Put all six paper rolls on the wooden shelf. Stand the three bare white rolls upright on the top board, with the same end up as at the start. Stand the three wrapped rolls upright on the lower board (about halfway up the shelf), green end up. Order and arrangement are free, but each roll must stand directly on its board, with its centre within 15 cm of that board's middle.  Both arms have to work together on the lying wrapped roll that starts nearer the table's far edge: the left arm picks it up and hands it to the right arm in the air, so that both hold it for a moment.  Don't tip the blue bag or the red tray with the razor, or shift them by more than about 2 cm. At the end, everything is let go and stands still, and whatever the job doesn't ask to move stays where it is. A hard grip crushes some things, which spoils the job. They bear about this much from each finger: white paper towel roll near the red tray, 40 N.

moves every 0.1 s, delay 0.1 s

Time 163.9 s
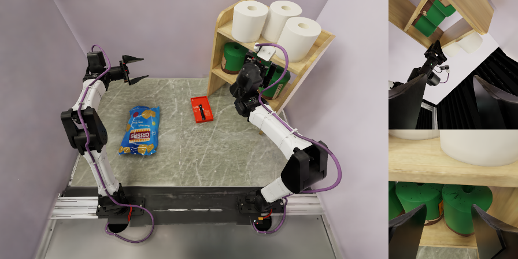C559 R575615385568494573573496432063 L457637408592513538481430569068

R488508475496505498500
R493511482495505497500
R495511486495505498500
R496510488495505498500
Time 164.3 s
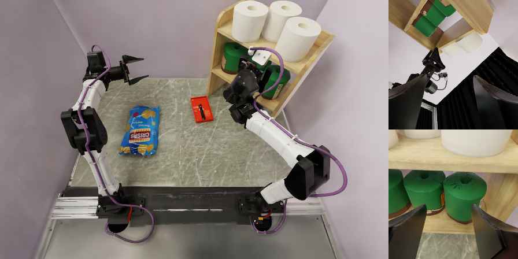C559 R571614378569494572572496431063 L457637408592513538481430569068

R496509488496504498500
R496509489496503498500
R497509490496503498500
R497509491496503498500
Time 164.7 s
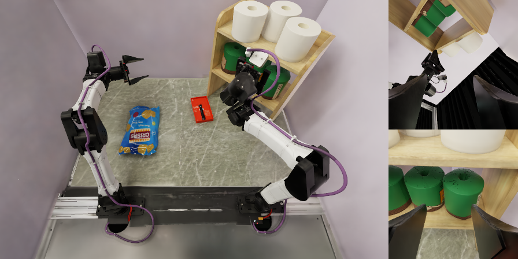C559 R568613376570494571571496430063 L457637408592513538481430569068

R496510491496503498500
R497511493495503498500
R499512495495502497500
R501513498495502497500
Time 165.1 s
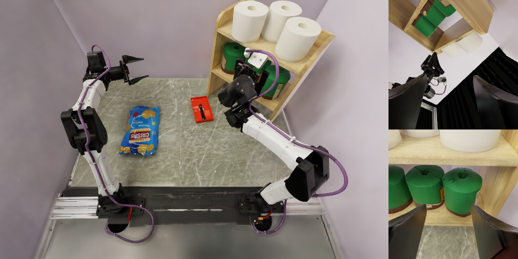C559 R567612374570494571571497430063 L457637408592513538481430569068

R501513499495502497500
R501513499495502497500
R501513499495502497500
R500512500496502498500
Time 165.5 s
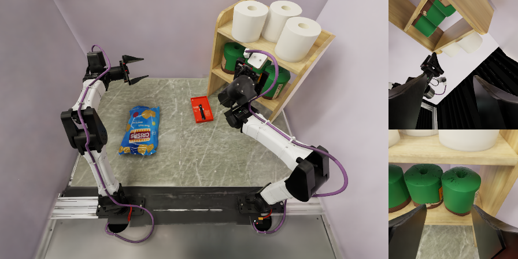C559 R567613373571495570570495429063 L457637408592513538481430569068

R500508500497501499500
R499504501
R499504501
R499503502
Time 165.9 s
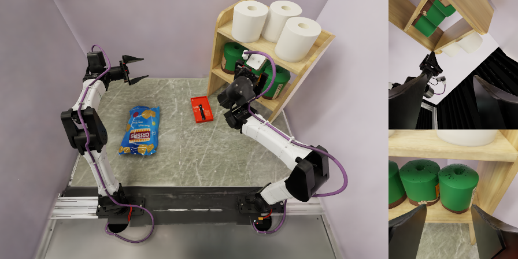C559 R567615373572496570569493428063 L457637408592513538481430569068

R499502502
R499501501
hold
hold
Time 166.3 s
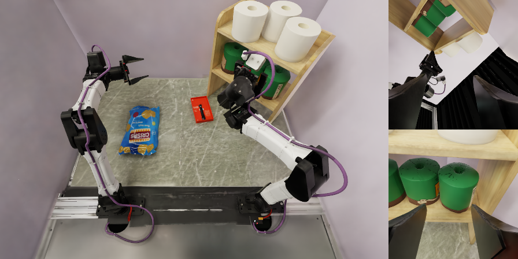C559 R567615373572496570569492428063 L457637408592513538481430569068

hold
hold
hold
hold
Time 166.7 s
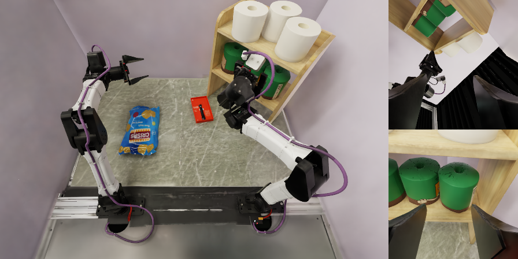C559 R567615373572496570569492428063 L457637408592513538481430569068

hold
hold
hold
hold
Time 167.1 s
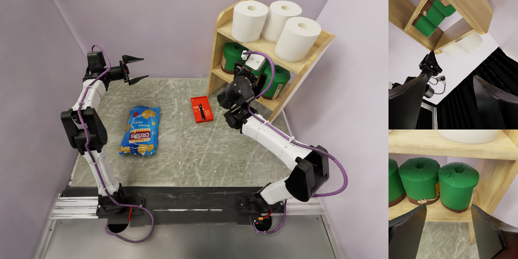C559 R567615373572496570569492428063 L457637408592513538481430569068

hold
hold
hold
hold
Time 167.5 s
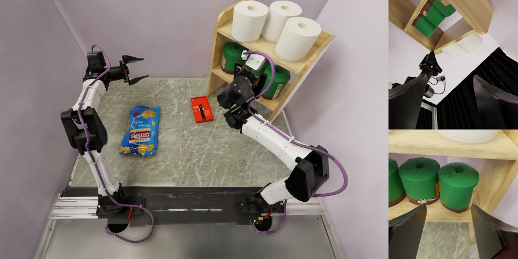C559 R567615373572496570569492428063 L457637408592513538481430569068

done
